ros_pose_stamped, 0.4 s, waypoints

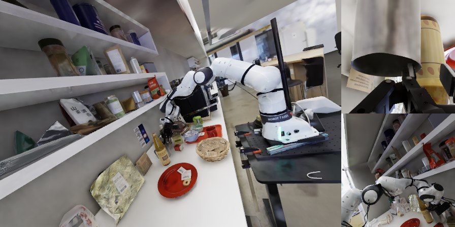R 744 -38 140, 19 72 -67, -97 26 1, 36. Camera 237 763 547, 41 -89 -20, -88 -32 -36
pose: {position: {x: 0.7443, y: -0.0384, z: 0.1402}, orientation: {x: -0.555, y: 0.724, z: 0.251, w: 0.322}}
gripper: {position: 0.0362}

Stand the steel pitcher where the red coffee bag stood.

pose: {position: {x: 0.7542, y: -0.0181, z: 0.1146}, orientation: {x: -0.564, y: 0.725, z: 0.243, w: 0.313}}
gripper: {position: 0.0364}
